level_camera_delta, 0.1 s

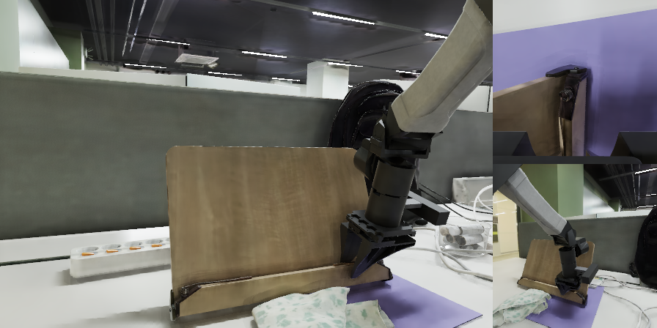R 189 231 550, -8 97 21, 36 23 -90, 27. Camera 281, 0 10 99, 100 -3 0

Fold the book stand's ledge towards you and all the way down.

R505500486499500499501
